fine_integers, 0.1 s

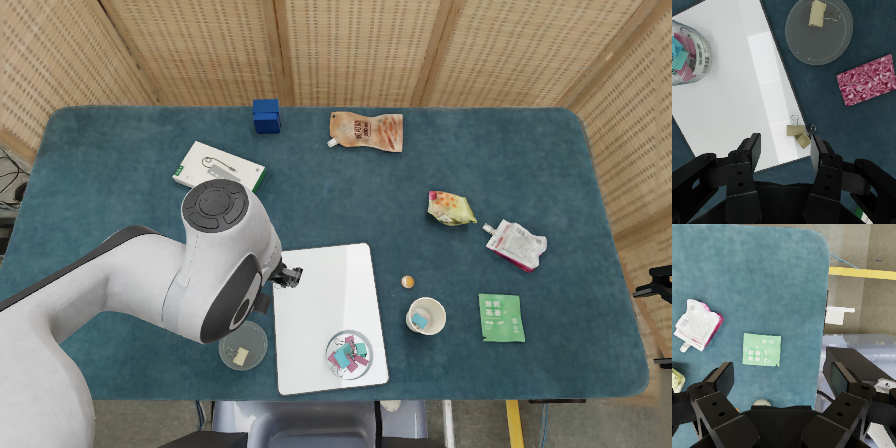R 299 -485 302, 0 0 -100, -100 -8 0, 85. L 385 83 156, 0 -5 -100, 25 97 -4, 45. Camera 218 -25 869, 36 -1 -93, 3 -100 2
29871,-48543,30235,-23075,21287,68,8496,38468,8279,15576,3911,31088,-724,4549

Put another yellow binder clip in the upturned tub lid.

29866,-48529,30257,-23075,21286,66,8500,39810,8805,10601,2836,31315,-335,4545
